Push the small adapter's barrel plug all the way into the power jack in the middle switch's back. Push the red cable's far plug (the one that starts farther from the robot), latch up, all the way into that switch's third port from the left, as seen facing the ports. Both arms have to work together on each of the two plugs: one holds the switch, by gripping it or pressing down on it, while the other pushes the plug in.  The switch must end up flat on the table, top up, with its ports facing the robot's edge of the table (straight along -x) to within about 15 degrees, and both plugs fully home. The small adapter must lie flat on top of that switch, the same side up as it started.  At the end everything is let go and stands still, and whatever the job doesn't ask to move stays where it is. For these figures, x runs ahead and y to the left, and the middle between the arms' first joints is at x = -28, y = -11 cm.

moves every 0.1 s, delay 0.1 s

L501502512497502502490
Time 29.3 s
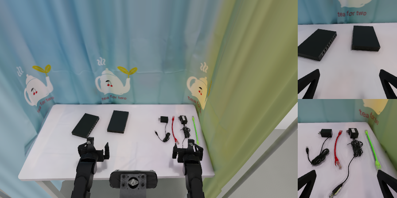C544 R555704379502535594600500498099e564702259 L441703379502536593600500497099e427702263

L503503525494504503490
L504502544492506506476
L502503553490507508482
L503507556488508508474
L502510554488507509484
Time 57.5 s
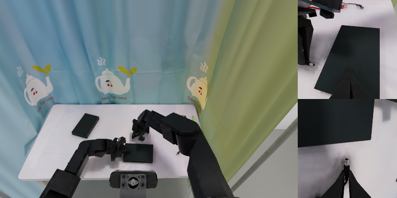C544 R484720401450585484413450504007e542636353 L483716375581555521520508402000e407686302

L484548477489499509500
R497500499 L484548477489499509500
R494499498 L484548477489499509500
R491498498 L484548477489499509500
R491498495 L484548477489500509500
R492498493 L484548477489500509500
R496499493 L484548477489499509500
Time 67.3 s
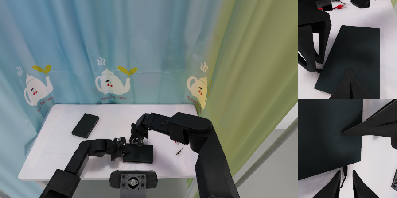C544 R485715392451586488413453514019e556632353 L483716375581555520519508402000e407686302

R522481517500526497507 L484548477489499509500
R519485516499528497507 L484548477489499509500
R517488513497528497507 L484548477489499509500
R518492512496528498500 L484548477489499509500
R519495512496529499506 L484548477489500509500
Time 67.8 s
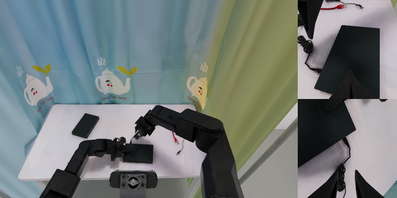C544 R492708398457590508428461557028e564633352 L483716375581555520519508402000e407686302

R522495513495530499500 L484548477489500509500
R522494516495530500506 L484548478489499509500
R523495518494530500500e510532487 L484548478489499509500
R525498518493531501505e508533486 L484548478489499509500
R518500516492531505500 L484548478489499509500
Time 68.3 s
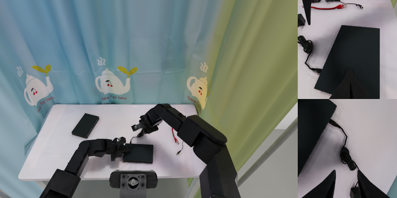C544 R501705403467592519466469589036e569644347 L483716375581555520519508402000e407686302

R516501515493528505500 L484548477489499509500
R516501516493529506500 L484548477489499509500
R518503516494529506505 L484548477489499509500
R517504516494528507505 L484548477489499508500
R516505515495527509505 L484548477489500509500
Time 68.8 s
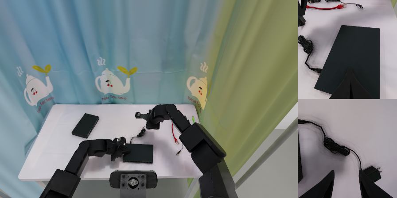C544 R507705411469591526517478596041e571656341 L483716375581555520519508402000e407686302

R516504517496527510500 L484549477489499509500
R515505515497526510500 L484548478489499509500
R514504516499526510500 L484548477489500509500
R512503516500526511500 L484548477489499509500
R511502516501526511500 L484548478489499509500
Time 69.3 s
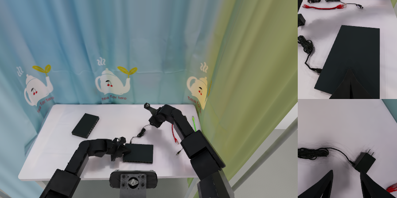C544 R514706420469586540564488576043e571665335 L483716375581555520519508402000e407686302

R512502516503526511506 L484548477489499508500
R512502516504527510506 L484548477489499509500
R513504515504527509505 L484548477489499509500
R511503516505526509500 L484548477489499509500
R507502509503515505500 L484548477489500509500
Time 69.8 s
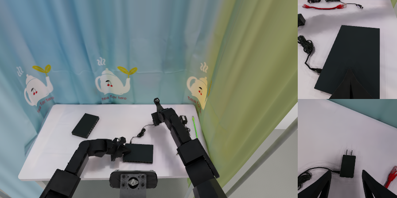C544 R520707429478577560593499536050e567672331 L483716375581555520519508402000e407686302

R503502502501504501500 L484548477489500508500
R506501501 L484548478489499509500
R507502501 L484548478489499509500
R507502501 L484548478489499509500
R507502501 L484548478489499509500
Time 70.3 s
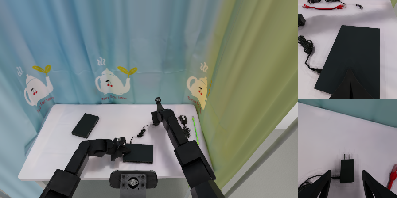C544 R519707429478576561594500533050e564674330 L483716375581555520519508402000e407686302

R506502501 L484548478489499509500
R505502500 L484548477489499509500
R503502500 L484548477489499509500
R503502500 L484548477489500509500
R503501500 L484548477489499509500
R503500500 L484548478489499509500
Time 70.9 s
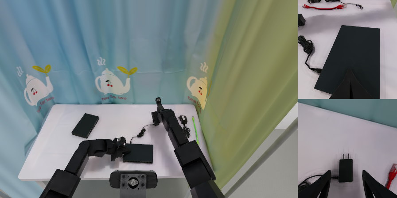C544 R520707429479576561595500533050e564674330 L483716375581555520519508402000e407686302

R503500500 L484548477489499509500
R502500500 L484548478489499509500
R502500500 L484548477489500509500
L484548477489499509500
L484548478489499509500
L484548477489499509500
L484548477489499509500
L484548477489499509500
R497510505 L484548477489500509500
R494517508500501500500 L484548477489500509500
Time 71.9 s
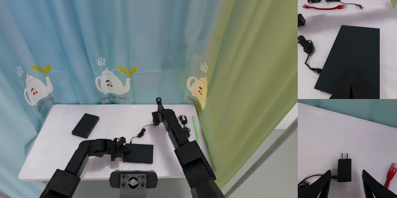C544 R521708430479575563595500532050e564674330 L483716375581555520519508402000e407686302

R492520507 L484548478489499509500
R485511506 L484548478489499509500
R485504506 L484548478489499509500
R489505504 L484548478489499509500
R491506501 L484548477489499509500
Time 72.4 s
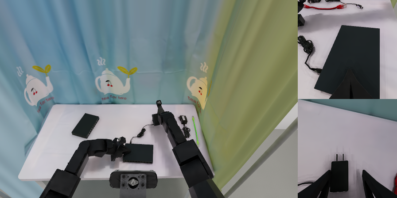C544 R521715433480575563595500530050e562673331 L483716375581555520519508402000e407686302

R491509499 L484548477489499509500
R491510498 L484548477489500509500
R491513497 L484548477489500509500
R492516496 L484548478489499509500
R492517495496499499500 L484548478489499509500
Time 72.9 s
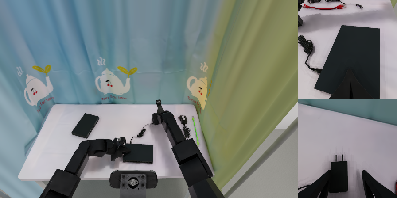C544 R520715434480573565595500530050e561672332 L483716375581555520519508402000e407686302

R493517493496500499460 L484548478489499509500
R494517492496499499460 L484548478489499509500
R496517492496499498463 L484548477489499509500
R500517492496500498483 L484548477489499509500
R498517492496500498500 L484548477489500509500
